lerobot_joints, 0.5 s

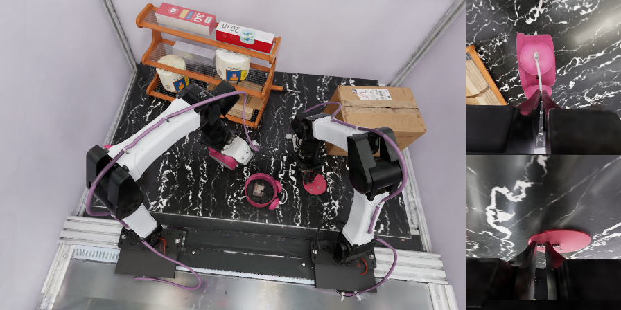R joints 21 116 72 -59 0 0, 250 -210 15, -20 -8 -98, 36 -93 1, 10. L joints -36 95 90 -76 16 86, 261 103 191, -3 -32 -95, -84 52 -15, 3. Camera -114 46 882, 45 2 -89, 7 -100 1
{"right_j1.pos": 21.1, "right_j2.pos": 116.1, "right_j3.pos": 72.5, "right_j4.pos": -59.3, "right_j5.pos": 0.4, "right_j6.pos": 0.0, "right_grip.pos": 11, "left_j1.pos": -36.1, "left_j2.pos": 95.1, "left_j3.pos": 90.2, "left_j4.pos": -75.8, "left_j5.pos": 16.1, "left_j6.pos": 85.8, "left_grip.pos": 4}

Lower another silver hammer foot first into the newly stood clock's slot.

{"right_j1.pos": 21.1, "right_j2.pos": 116.1, "right_j3.pos": 72.5, "right_j4.pos": -59.3, "right_j5.pos": 0.4, "right_j6.pos": 0.0, "right_grip.pos": 2, "left_j1.pos": -33.7, "left_j2.pos": 101.6, "left_j3.pos": 97.6, "left_j4.pos": -76.2, "left_j5.pos": 16.5, "left_j6.pos": 61.8, "left_grip.pos": 0}
